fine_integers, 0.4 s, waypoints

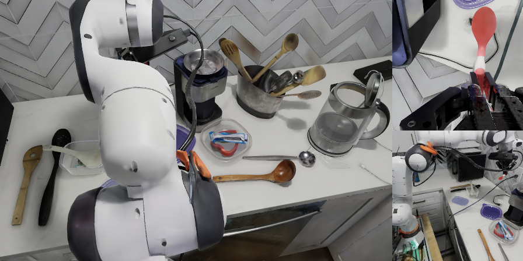R 711 -109 316, 30 -1 -95, -27 96 -9, 13. Camera -1 -39 865, 59 -20 -78, -31 -95 0
71065,-10883,31560,-4104,28066,-724,1266

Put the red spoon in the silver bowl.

73696,-25554,33271,-855,27478,-679,0
